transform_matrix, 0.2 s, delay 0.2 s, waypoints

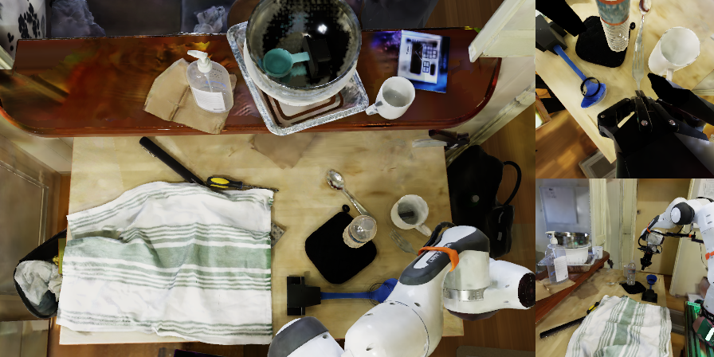R 465 -404 84, 21 36 -91, 85 -52 -1, 6. Camera 283 -32 1445, 24 4 -97, 14 -99 0
matrix: 0.476 0.854 0.211 0.465 0.775 -0.521 0.358 -0.404 0.416 -0.007 -0.909 0.084; gripper: 0.006

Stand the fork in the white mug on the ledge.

matrix: 0.220 0.975 0.034 0.496 0.961 -0.223 0.164 -0.410 0.167 -0.003 -0.986 0.165; gripper: 0.000
